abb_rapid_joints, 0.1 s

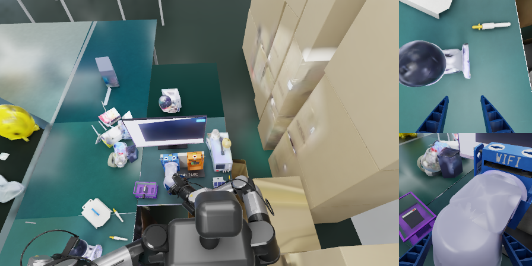R joints -74 -18 97 -93 8 54 11, 407 187 161, 65 58 -49, 64 -77 -5, 87. L joints 99 82 38 -79 -21 -50 9, -3 639 215, 24 -7 -97, -24 -97 1, 41. Camera -94 36 1450, 55 -3 -83, -5 -100 0
T_ROB_R: MoveAbsJ [-73.7,-18.4,97.0,-93.0,8.2,54.3,10.7], vmax, fine, tool0;
T_ROB_R: g_MoveTo 87.0;
T_ROB_L: MoveAbsJ [98.6,82.1,37.9,-79.1,-21.5,-50.3,9.3], vmax, fine, tool0;
T_ROB_L: g_MoveTo 41.3;

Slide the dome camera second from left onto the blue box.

T_ROB_R: MoveAbsJ [-73.2,-18.0,97.3,-92.2,8.7,53.6,11.0], vmax, fine, tool0;
T_ROB_R: g_MoveTo 70.4;
T_ROB_L: g_MoveTo 41.6;
